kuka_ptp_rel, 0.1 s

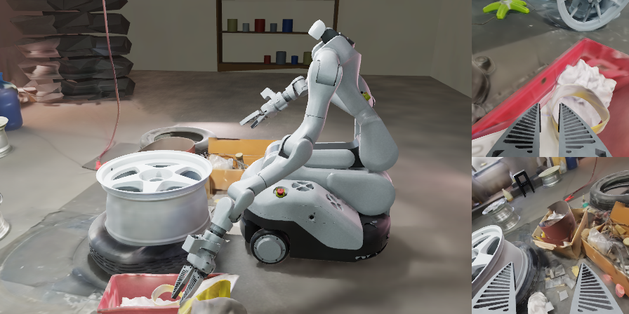R joints -100 7 29 -168 68 -63 -35, 350 -280 494, 78 -3 -63, -32 -87 -36, 119. L joints 40 11 -39 -57 -9 29 9, 460 681 161, 42 52 -74, 77 -64 0, 35. Camera 109 1775 1073, 14 -93 -34, -99 -15 0

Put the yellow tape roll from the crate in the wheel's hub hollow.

L: PTP_REL {A1 -1.94, A2 1.37, A3 0.14, A4 5.07, A5 0.39, A6 -2.71, A7 -0.53}
L: GRIP(36.6)
